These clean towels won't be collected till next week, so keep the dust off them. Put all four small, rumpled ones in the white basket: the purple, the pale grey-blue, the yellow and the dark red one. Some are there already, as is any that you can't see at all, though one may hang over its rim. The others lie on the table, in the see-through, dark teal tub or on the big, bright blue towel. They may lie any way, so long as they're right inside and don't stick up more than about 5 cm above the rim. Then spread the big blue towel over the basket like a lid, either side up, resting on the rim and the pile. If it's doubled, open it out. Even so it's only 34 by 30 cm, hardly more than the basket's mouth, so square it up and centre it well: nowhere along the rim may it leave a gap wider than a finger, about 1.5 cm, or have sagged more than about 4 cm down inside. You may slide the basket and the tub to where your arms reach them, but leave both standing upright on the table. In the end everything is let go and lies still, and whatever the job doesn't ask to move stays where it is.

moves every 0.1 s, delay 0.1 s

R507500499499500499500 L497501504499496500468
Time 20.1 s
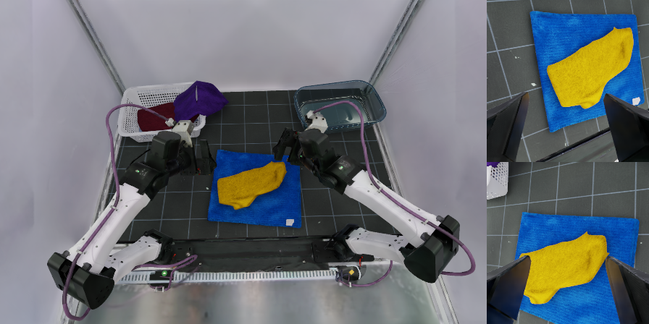C560 R532688371475551582593536506086 L465687360541564565591467475086

R513499497497500498500 L494502508497493499468
R529498494494499494500 L488504517493484498478
R542495492492499492500 L483504525490477497500
R551488489491498491500 L478502532489470496500
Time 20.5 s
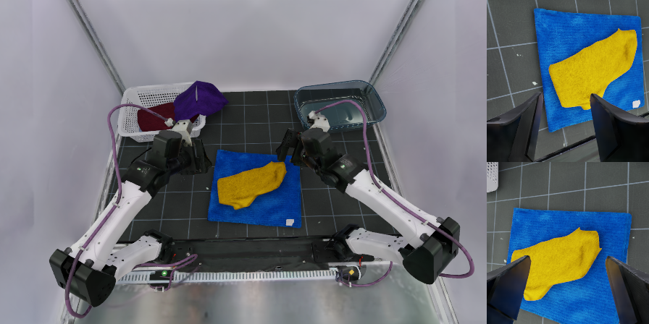C560 R540691370479558579595531502086 L462691362534569564593466487055

R553484487490496490500 L476494536491467495500
R552485484489494489500 L475491538492465495500
R552490481487493489500 L474492538491464495500
R551493480486492488500 L474494537490464495500
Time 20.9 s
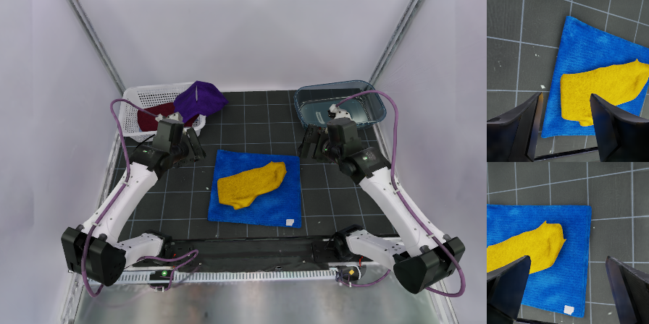C560 R556687368486566574597524497086 L457692372518575563592464516055

R551494479486492488500 L473496535489463496500
R550495481486491488500 L472497533489463496500
R549496481485491488500 L472498532489463496500
R548495482485491489500 L471499531488463496500
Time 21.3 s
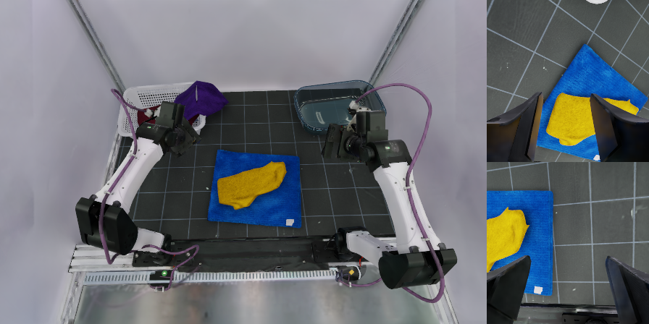C560 R577685363495578562599511494086 L449694385498584554577466554055

R547494483486490489500 L471500530488463497500
R536494485489491492500 L471500529487463497500
R526495487492491493500 L471501526487463498500
R511495491495492496500 L471503524486463498500
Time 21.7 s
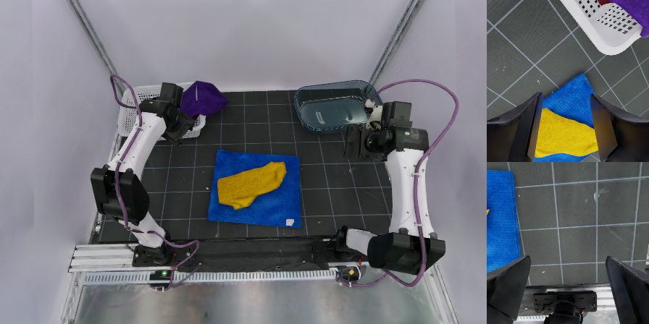C560 R591685360501586552600501496086 L442695398485590541552472581055

R503494494498493498500 L470505522486464498500
R500494498500496500500 L470512520488466499500
R499494499501497500500 L470518517489467500500
R500493500 L471524514492470501500
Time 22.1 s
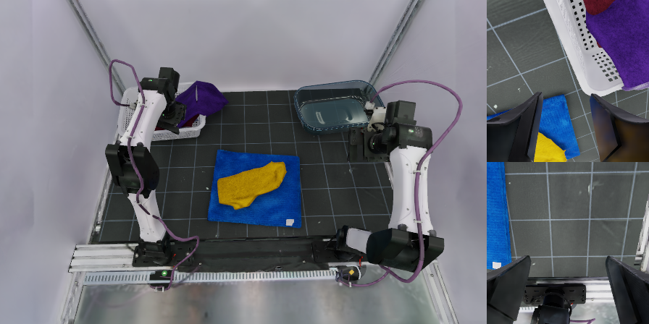C560 R592685358501587549600499500086 L434700409477594524522481595055

R500493500 L472526516495473501500
R500494501 L476521512497478502500
R499496501 L480514511498483502500
L487504506500489503500
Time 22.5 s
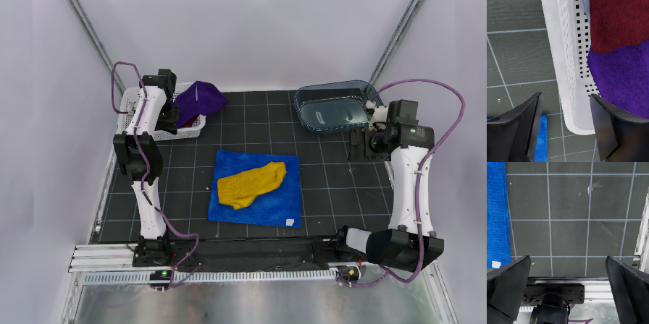C560 R592683358500587550600499501086 L429708414474595515502485599055

L491497501500493503500
L493495497500496503500
L494494497499497503500
L494495497499498503500
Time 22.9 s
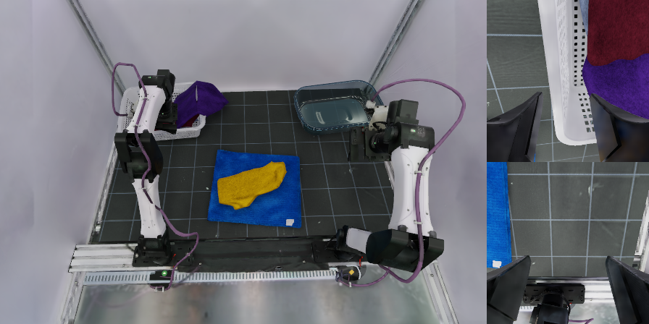C560 R592683358500587550600499501086 L427710416473595514496484599055

L494495497499498503500
L495496497
L497497497
L498499498
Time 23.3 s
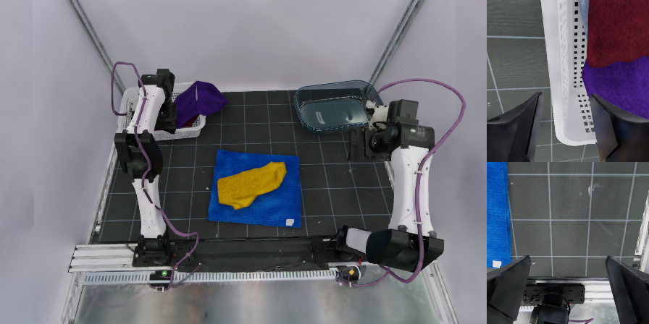C560 R592683358500587550600499501086 L426708415471595513495484599055

hold
hold
hold
hold
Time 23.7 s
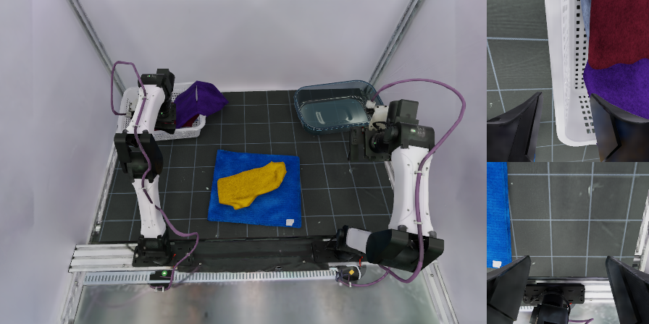C560 R592683358500587550600499501086 L425708415470595513494485599055

hold
L501504501
L501508501
L501517502
L500527501
L501535500
L501534502501500499500
L501525505503500499500
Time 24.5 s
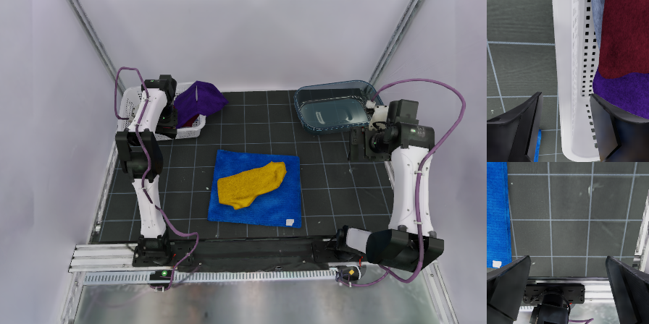C560 R592683358500587550600499501086 L425718413470595508495489599055

L501517507504500499500
L502508507504500498500
L502505504503500499500
L502504501502501499460
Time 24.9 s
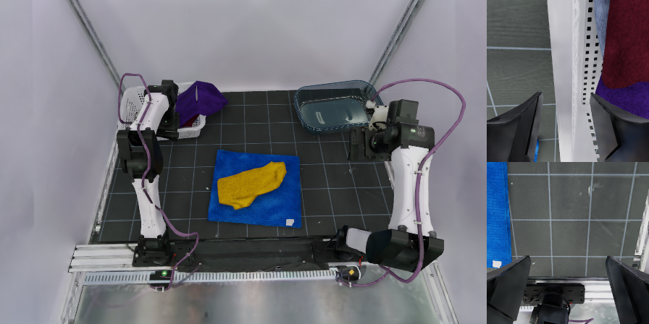C560 R592683358500587550600499501086 L425721415470595511495487599055

L502504500501501499460
L502504499501501499460
L501502499501501499482
L502502498500501499483
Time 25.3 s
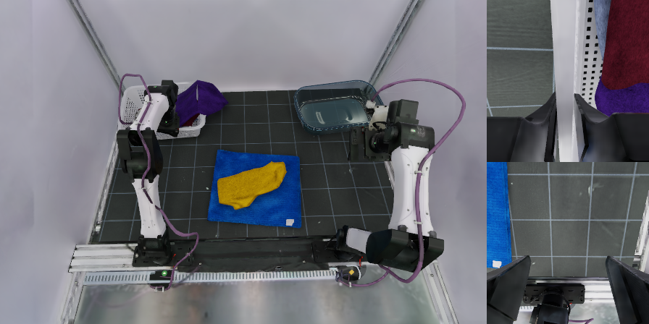C560 R592683358500587550600499501086 L425721416470595513493485599016

L502502495499501499484
L502502495498501499485
L502502495498501499485
L500502493497503499490
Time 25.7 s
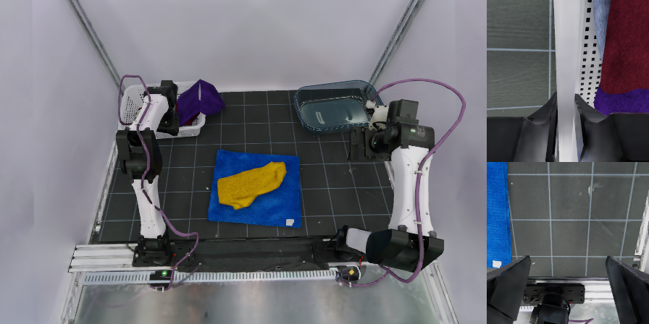C560 R592683358500587550600499501086 L425721416470594514493483598015

L499502492497505499490
L494502488497509499490
L492502484497514499490
L486502479496520499490
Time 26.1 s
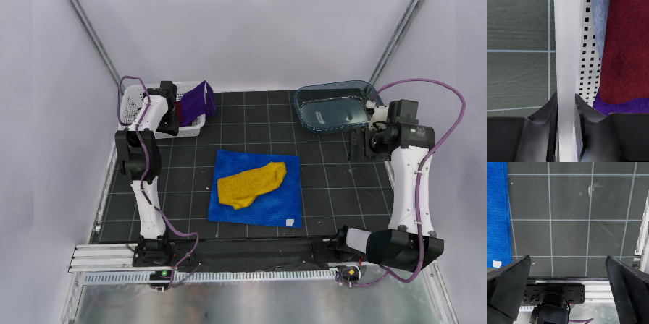C560 R592683358500587550600499501086 L424721416471594518496480598015

L483502475495524500490
L481502473494528500490
L481502472494531500490
L481502472493533501490
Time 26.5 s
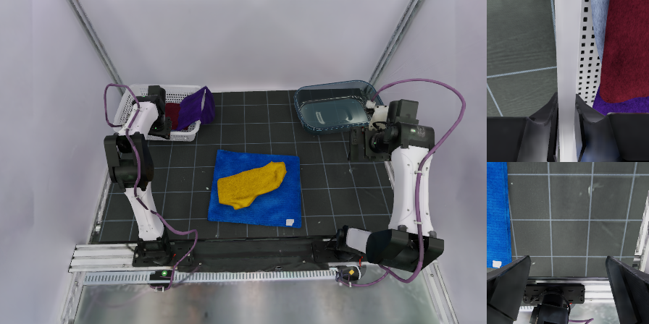C560 R592683358500587550600499501086 L416721411474594524512479597014

L482502473493535501490
L484502474493536501490
L485502474493537502490
L485502474493537502490
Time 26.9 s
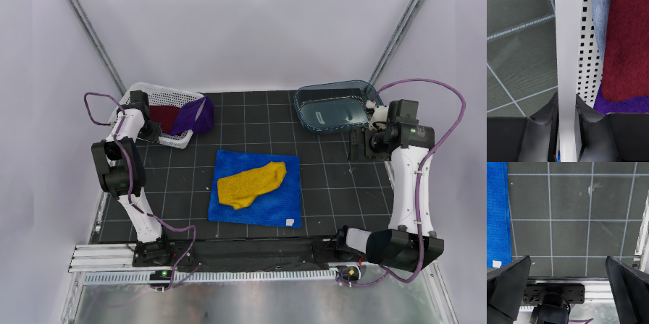C560 R592683358500587550600499501086 L408721407481593530534478591013

L485502475493537503490
L485503477493537503490
L484503478493537503490
L484502480494537504490
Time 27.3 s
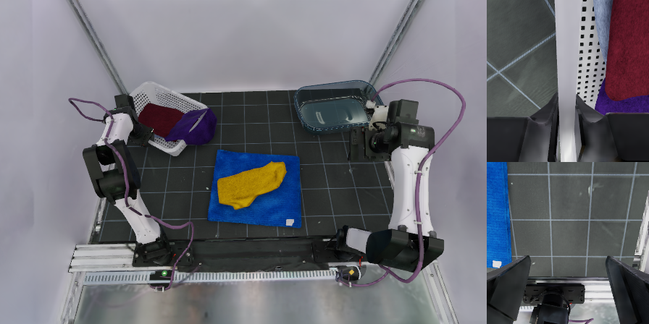C560 R592683358500587550600499501086 L402721403489594534556477580013

L483502481494537504490
L483502483494537504490
L483502486494537504490
L482502489495536505490
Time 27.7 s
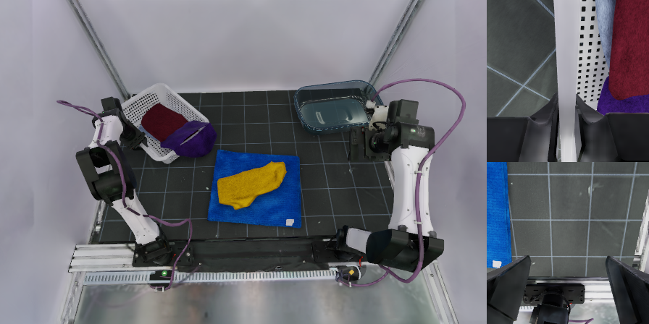C560 R592683358500587550600499501086 L397721400498593535573477564013

L481503493495536504490
L482503495496535504490
L481503497496535505490
L483503498497534505490
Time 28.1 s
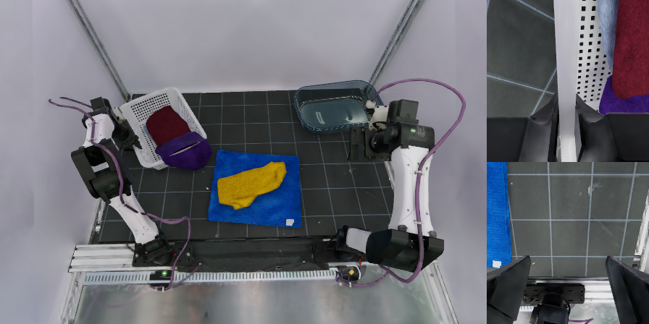C560 R592683358500587550600499501086 L393721399507594534588478543013

L483502499497535505490
L484502500498535505490
L484502501498534506490
L486502501499533505490
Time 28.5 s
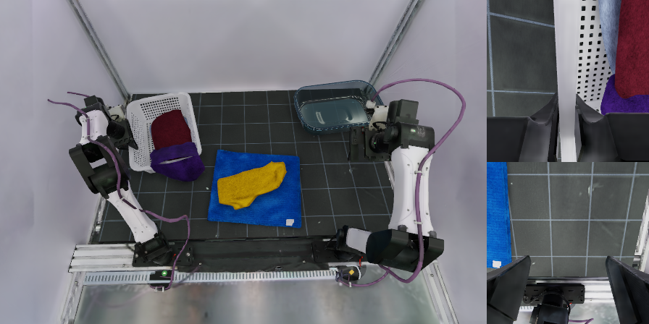C560 R592683358500587550600499501086 L389721399516594531596477519013

L486502502499531506490
L487502502499528505490
L488501502500524505490
L488501502500519506490
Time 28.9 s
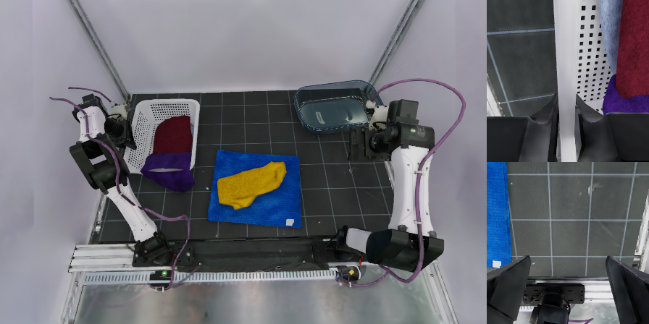C560 R592683358500587550600499501086 L388721399524594526597476494013

L489501502500514506490
L489501503501510506490
L489500504501508506490
L488500505501507506537
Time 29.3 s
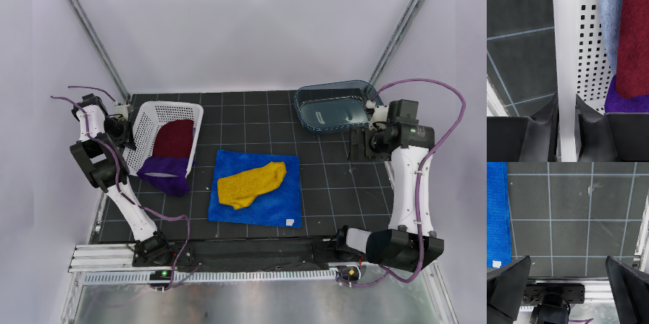C560 R592683358500587550600499501086 L388721398526594524596476487013

L489500505501506506537
L490500505501504505532
L497498505
L501496505503499499500
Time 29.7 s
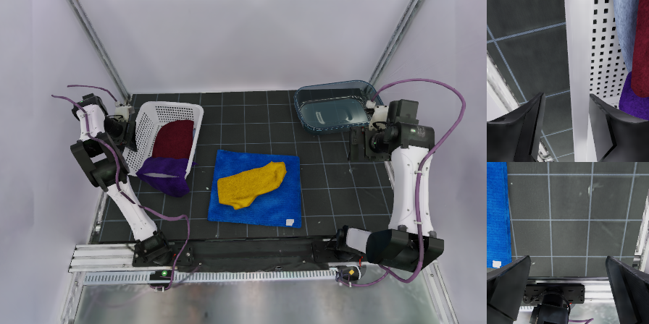C560 R592683358500587550600499501086 L385723398521596521597483480049

L503496505502498498500
L504497504502498497500
L503492503502498497500
L503487501501498497500
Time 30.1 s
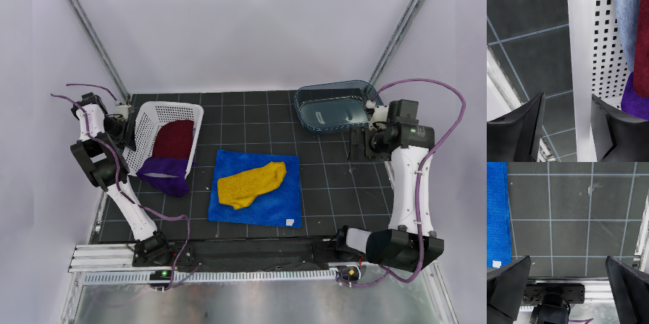C560 R592683358500587550600499501086 L384722399520596522597484480049

L505473499501498498500
L506462495501498498500
L510456489504498500500
L513452483507497502500
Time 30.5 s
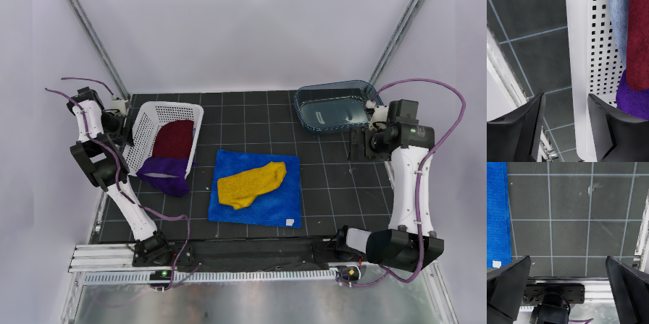C560 R592683358500587550600499501086 L383715400519595524597486479049

L517450479512497505500
L519447477516497509500
L514455485517497509500
L509467494515497509500
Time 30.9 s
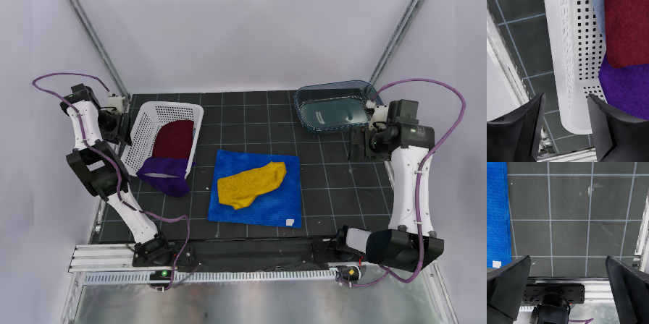C560 R592683358500586550600499501086 L388701392514593534598493480049

L504484503510498506500
L502498504505498503500
L501502503502498502500
L502501502502498501500
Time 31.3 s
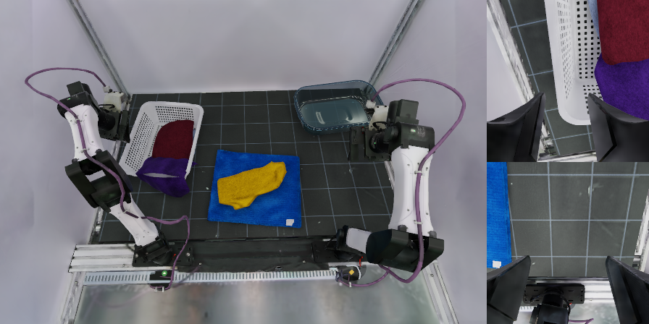C560 R592683358500586550600499501086 L388697392510591541598498479049

L502500501
L503501501
L503499500
L502496501
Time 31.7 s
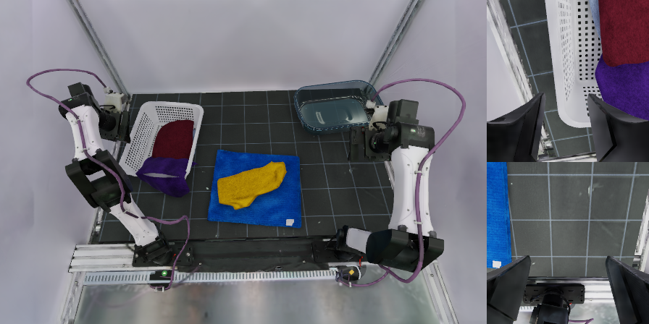C560 R592683358500586550600499501086 L389698392510591540598498480049

L501493501
L500494500
L500497499
hold
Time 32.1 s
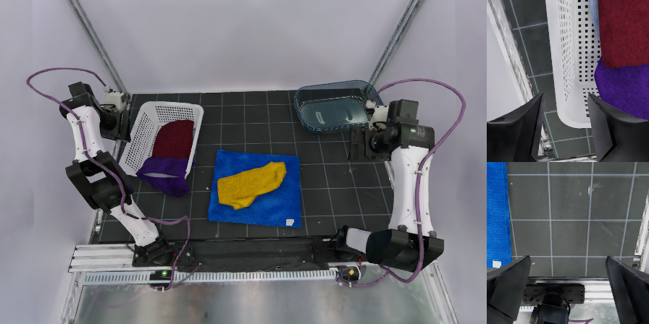C560 R592683358500586550600499501086 L389696393509590543598499481049

L500503499
L500503499
L500503499
L500503499
L500503499
L500503500
L500502500
L500502500
L500502500
L500502500
L500502500
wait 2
L503503497496500500525
L506504494494499501525
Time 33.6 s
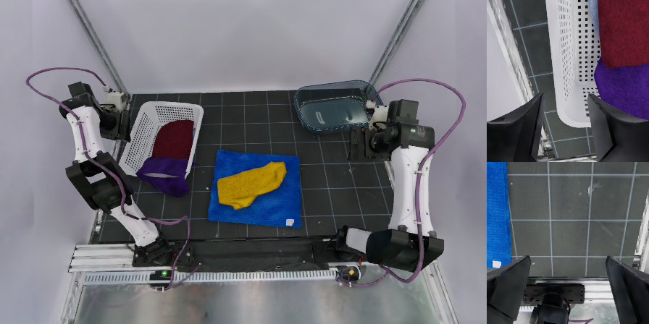C560 R592683358500586550600499501086 L389696393509590543598500481056

L514507488488499502518
L520507483483499502500
L525509477479498503500
L525508474476497504500
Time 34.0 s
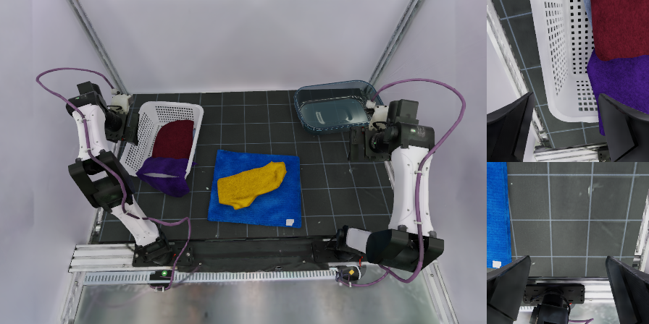C560 R592683358500586550600499501086 L394699390508594533598499480074

L524506472476496504500
L521503473478496505500
L515502476482495504500
L512500478484495504500
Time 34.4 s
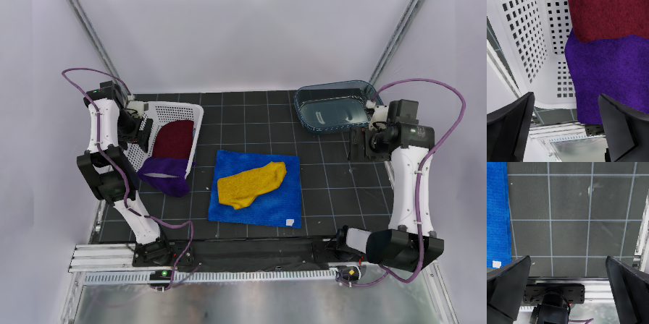C560 R592683358500586550600499501086 L403702382504600509598498480074

L509499482487496503500
L508498486489497503500
L508498488490497503500
L507497489491497503500
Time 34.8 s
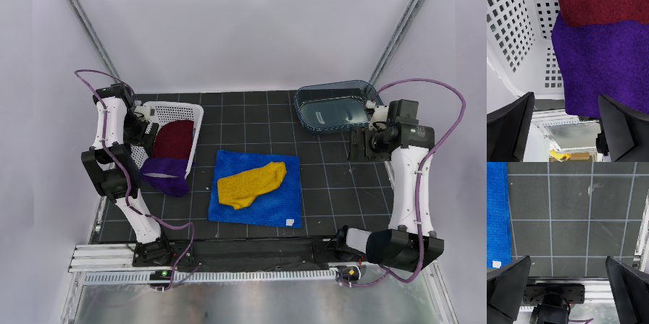C560 R592683358500586550600499501086 L405703379502600500598498482074

L505497492493498502500
L504497492493498502500
L504497492493498502500
L505497492494498502500
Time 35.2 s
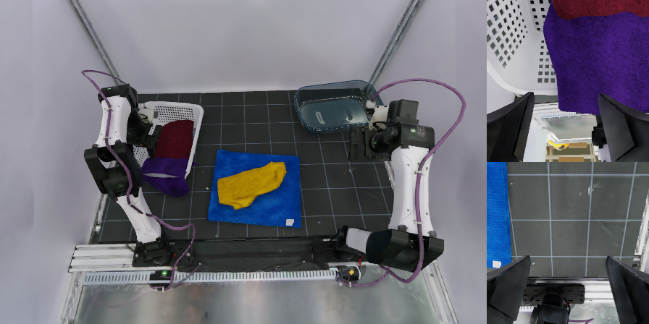C560 R592683358500586550600499501086 L407703377500600494599499483074

L504496493495499501500
L502496495496499501500
L500496495497499501500
L500496497498499501500
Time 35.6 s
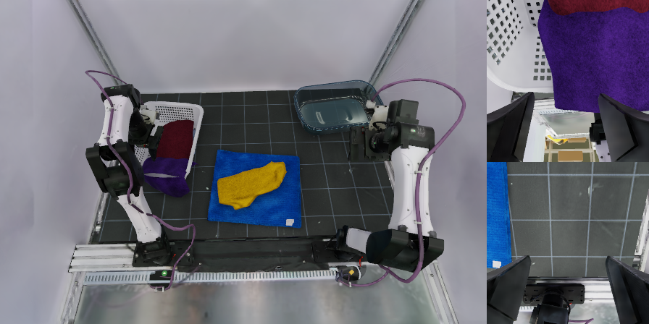C560 R592683358500586550600499501086 L409704376500600490599499483074

L500495497
L500496497
L500496498
L500497499
hold
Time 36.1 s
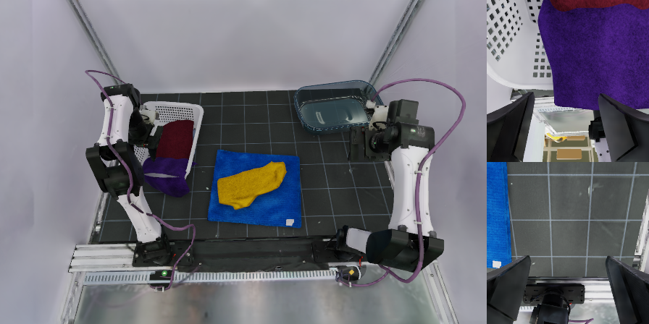C560 R592683358500586550600499501086 L408703375499599489599499484074

hold
hold
hold
hold
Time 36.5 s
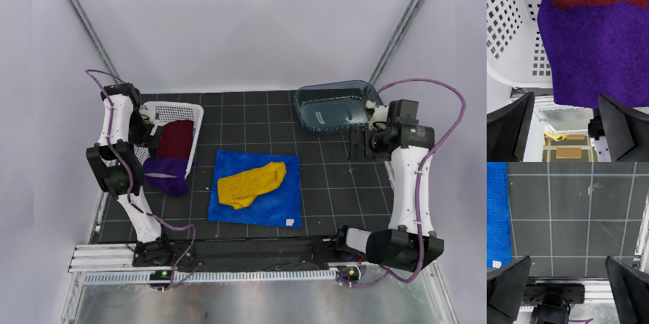C560 R592683358500586550600499501086 L409702375499599489599499484074

hold
L500503500499500500500
L500506499498500500500
L500507499
L500509498497500501500
L500510497497500501500
L500511497497500501500
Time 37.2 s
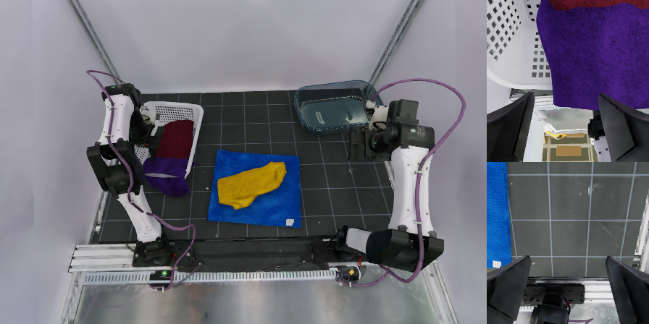C560 R592683358500586550600499501086 L409704375499599487599499484074

L500513496496500500500
L500515495495500500500
L500515496496500500500
L500515496497500500500
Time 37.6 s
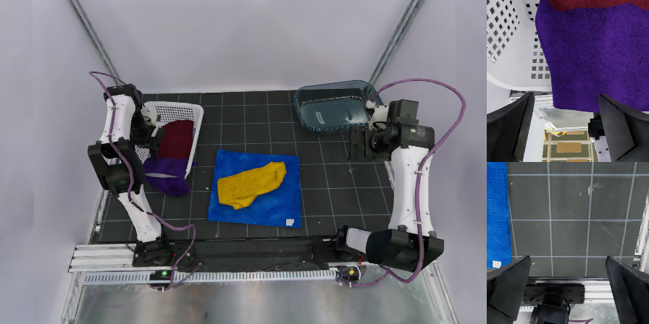C560 R592683358500586550600499501086 L409705374499599484599499484074

L500515497
L500514498
L500514499
L499514500
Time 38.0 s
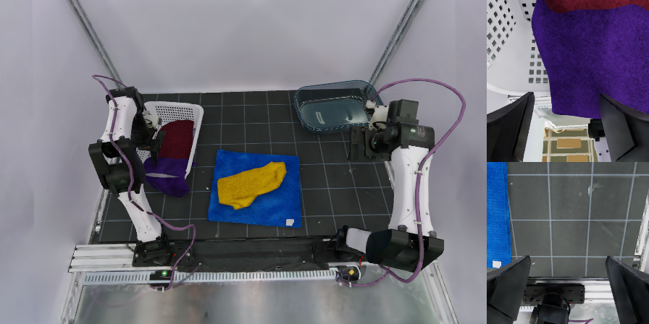C560 R592683358500586550600499501086 L409708374499598483599498484074

L499514500
L500514499
L500515499
L500514499
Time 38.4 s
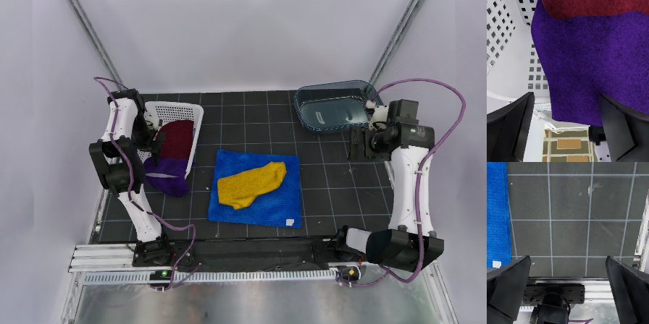C560 R592683358500586550600499501086 L409710374499598483599498484074

L499514499
L499514499
L500514499
L500515500
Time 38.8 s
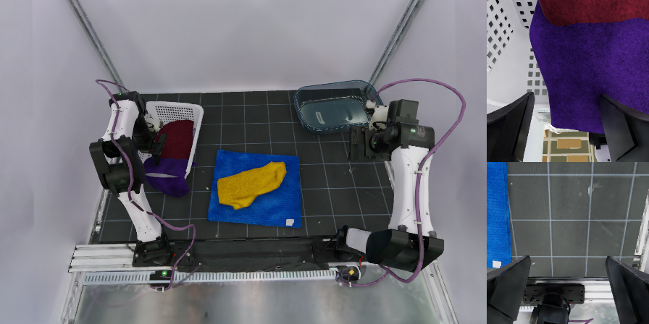C560 R592683358500586550600499501086 L409712374499598482599498484074

L499516500
L500500500
hold
hold
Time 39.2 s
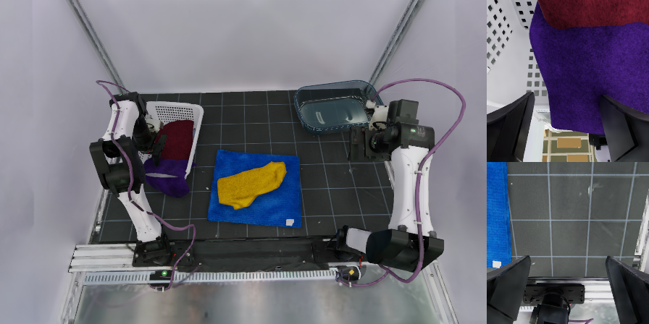C560 R592683358500586550600499501086 L409713374499598482599498484074

hold
L500501501500500500460
L500501501501500500460
L499501501500500500460
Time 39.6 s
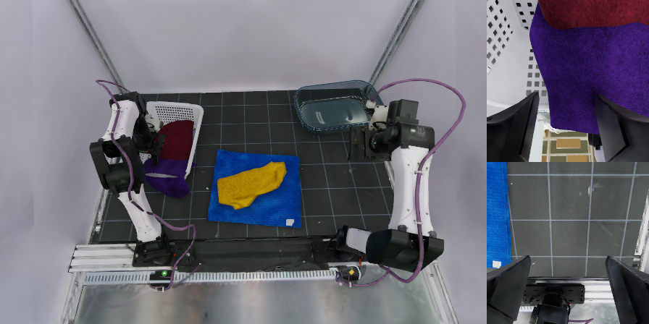C560 R592683358500586550600499501086 L408712374496598483599501484037

L502503499500500498462
L502503499500500498468
L503503499500500498486
L502503499499500498492
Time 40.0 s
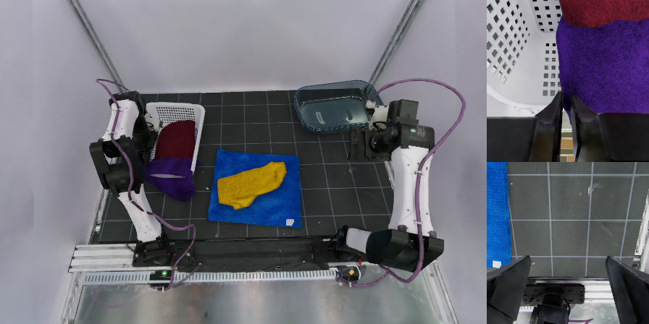C560 R592683358500586550600499501086 L408712374496598483599501484009

L502502499499500498491
L502501499500500499492
L503490501504500498491
L504480502509500498491
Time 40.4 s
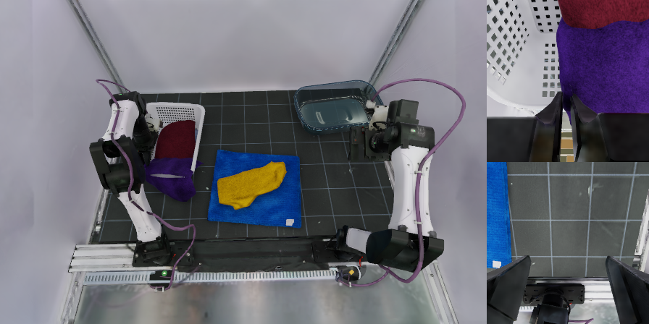C560 R592683358500586550600499501086 L408712374497598483599500484009

L507462506516500497491
L508445510524500497491
L509433515529500497492
L508429519531500497492
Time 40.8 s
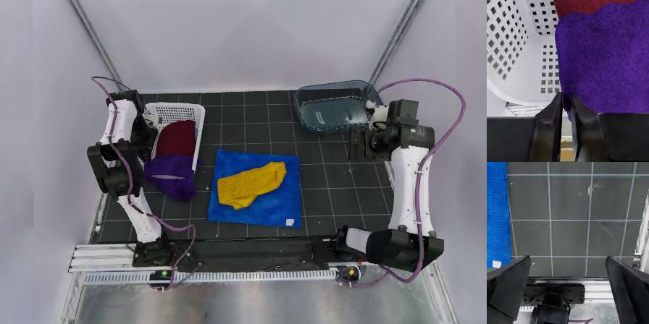C560 R592683358500586550600499501086 L410707376501600493599498485009

L507430524532500497492
L506433524531500498491
L503450517523500499491
L500463513517499501491
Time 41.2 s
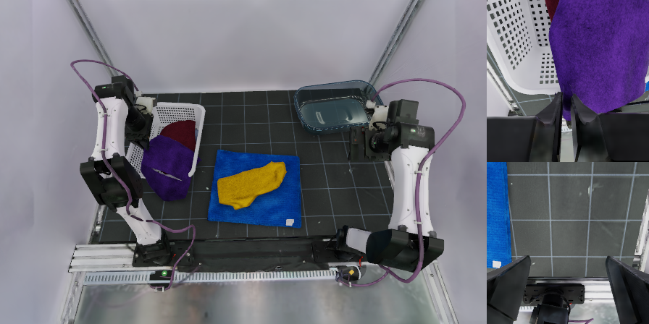C560 R592683358500586550600499501086 L414690381507598519599496483009

L497474510512499502491
L495479509510499503491
L494479509510499503491
L494479509510499503491
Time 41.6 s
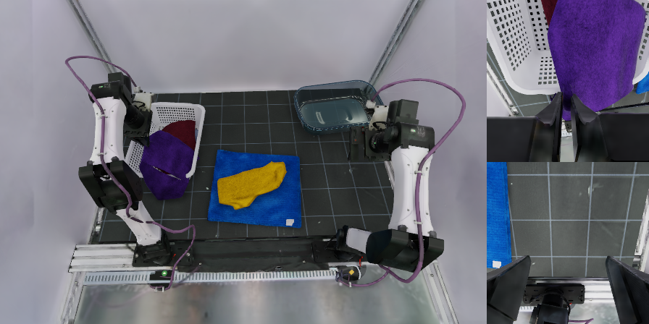C560 R592683358500586550600499501086 L415689381508597521598496483009

L495480508509499503491
L496484506508499503491
L497490504505499502491
L496496502503499502491
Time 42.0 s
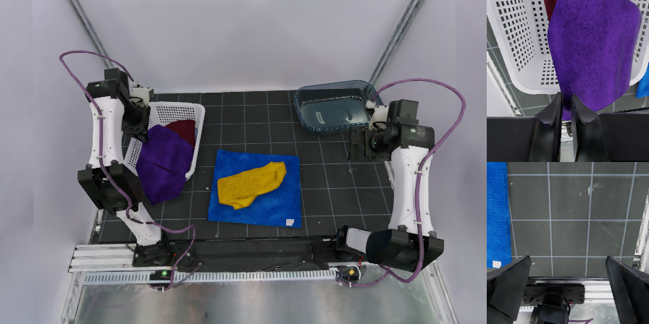C560 R592683358500586550600499501086 L414684383507596529598498483009

L497501502
L497503502
L498504500
L499504499
